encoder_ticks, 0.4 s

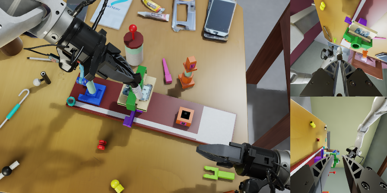R joints -8 -36 -61 -98 -46 -4 -69, 281 -67 159, 11 99 7, -7 -6 100, 25. L joints -9 -35 23 -87 110 -22 68, 391 106 251, -22 -76 -62, 92 4 -38, 9. Camera 92 42 834, 40 4 -91, 11 -99 0
1956,1638,1351,936,1528,2004,1262,25,1941,1652,2312,1058,3305,1793,2826,9

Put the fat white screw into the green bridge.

1952,1644,1358,936,1526,2003,1264,26,1860,1600,2309,1059,3432,1813,2839,0
